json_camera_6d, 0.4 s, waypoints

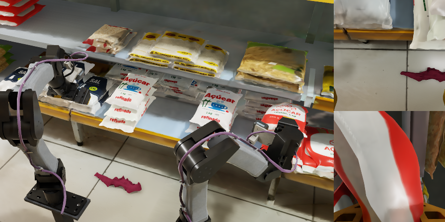R 377 47 1085, 32 -54 78, 6 -81 -59, 32. L -348 -48 1263, 15 38 91, 94 22 -25, 92. Camera 958, -1 -77 -64
{"right": {"position": [0.377, 0.047, 1.085], "rotation": [-0.946, -0.235, 0.225, 0.061, -0.806, -0.589], "gripper": 0.032}, "left": {"position": [-0.348, -0.048, 1.263], "rotation": [0.293, -0.898, 0.329, 0.944, 0.218, -0.247], "gripper": 0.092}}

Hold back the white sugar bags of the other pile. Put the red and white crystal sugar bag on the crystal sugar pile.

{"right": {"position": [0.408, 0.012, 1.115], "rotation": [-0.958, -0.134, 0.254, -0.065, -0.760, -0.647], "gripper": 0.000}, "left": {"position": [-0.348, -0.049, 1.263], "rotation": [0.293, -0.898, 0.328, 0.944, 0.218, -0.247], "gripper": 0.093}}
